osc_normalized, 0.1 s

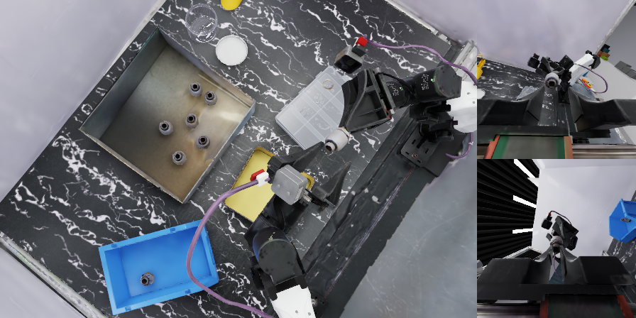R 213 -73 339, 54 74 40, 21 34 -92, 18. L 204 -7 352, 0 -98 19, -93 7 37, 55. Camera 274 166 1027, 8 -11 -99, -80 -59 0

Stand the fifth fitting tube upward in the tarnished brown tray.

[0.000, 0.000, 0.000, 0.000, 0.000, 0.000, 1.00, 0.002, -0.001, -0.001, 0.000, -0.005, 0.004, -0.20]
